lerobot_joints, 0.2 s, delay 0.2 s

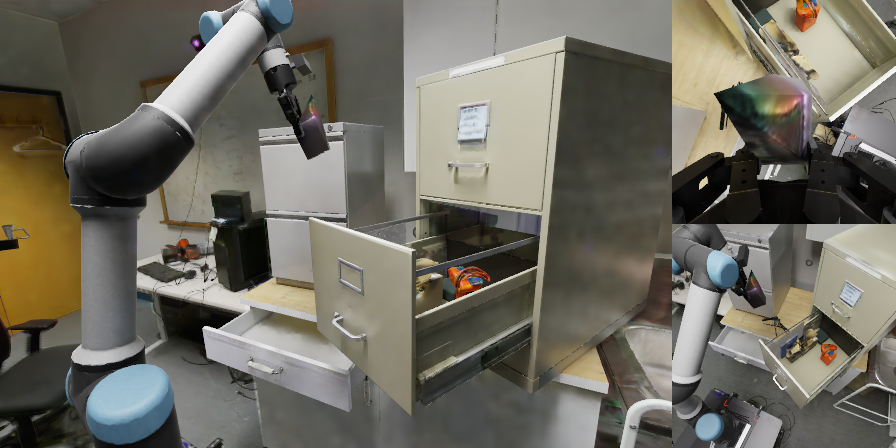R joints -188 -80 35 -56 -105 55, 501 -2 642, 13 -28 -95, -90 -43 1, 34. Camera -202 -540 591, 82 52 -22, 52 -85 -5
{"j1.pos": -188.4, "j2.pos": -79.7, "j3.pos": 35.4, "j4.pos": -55.6, "j5.pos": -104.9, "j6.pos": 54.6, "grip.pos": 40}

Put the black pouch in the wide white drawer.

{"j1.pos": -187.6, "j2.pos": -78.8, "j3.pos": 36.7, "j4.pos": -57.0, "j5.pos": -105.8, "j6.pos": 56.6, "grip.pos": 0}
